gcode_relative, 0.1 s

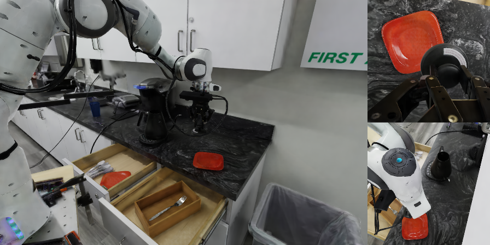R 687 71 395, -1 -1 -100, -49 87 -1, 35. Camera 188 -568 729, 50 78 -37, 85 -53 2

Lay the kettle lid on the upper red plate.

G91 G1 X4.1 Y-11.5 Z-17.5 A0.0 B0.0 C0.0 S0.1
